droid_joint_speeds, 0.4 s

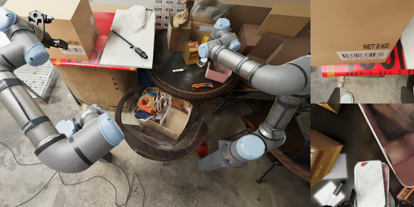R joints -62 -112 -92 -63 92 70, 613 -291 150, 2 6 -100, -68 -74 -5, 49. L joints -44 -52 -110 -86 70 43, 368 534 438, 48 1 -88, -1 -100 -2, 88. Camera -222 11 1081, 44 2 -90, 8 -100 2

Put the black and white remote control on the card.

[-0.50, -0.23, 0.12, 0.21, 0.39, -1.13, 0.89, 0.00, 0.00, 0.00, 0.00, 0.00, 0.00, 0.00]
